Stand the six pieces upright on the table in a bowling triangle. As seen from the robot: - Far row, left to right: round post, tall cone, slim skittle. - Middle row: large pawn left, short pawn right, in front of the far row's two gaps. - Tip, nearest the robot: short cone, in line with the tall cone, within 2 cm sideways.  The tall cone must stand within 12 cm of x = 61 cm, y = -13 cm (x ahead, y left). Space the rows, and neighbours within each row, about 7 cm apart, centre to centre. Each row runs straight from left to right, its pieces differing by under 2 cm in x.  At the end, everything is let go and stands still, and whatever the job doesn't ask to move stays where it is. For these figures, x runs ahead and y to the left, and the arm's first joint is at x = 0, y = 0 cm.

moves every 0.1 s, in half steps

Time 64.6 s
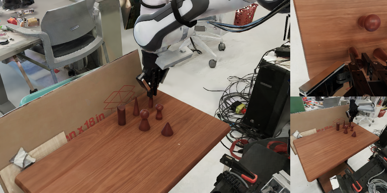C536 R506662479498600495430495429017e573543397

R501504520511496495490
R501504520511496495490
R499504515509498496490
R500504510506500499490
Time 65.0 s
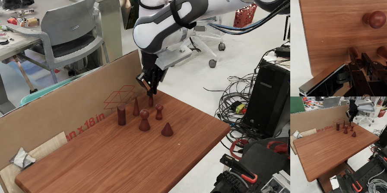C536 R506662481500600499432499427017e572543397

R501502506
hold
hold
hold
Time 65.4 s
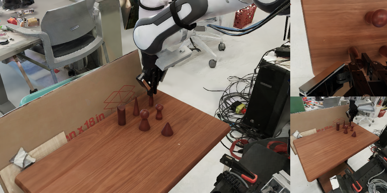C536 R506662482500600500431500427017e572543397

hold
hold
R500498498500500500529
R500496498500500500529
